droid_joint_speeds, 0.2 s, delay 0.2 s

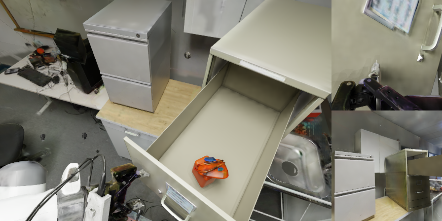R joints -57 -67 -1 -127 15 115 -139, 197 -236 599, 64 -54 -55, -70 -10 -71, 82. Camera 96 -345 1110, 58 25 -77, 40 -92 0

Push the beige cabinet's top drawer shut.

[0.06, 0.21, 0.13, -0.05, 0.12, 0.40, -0.01, 0.01]
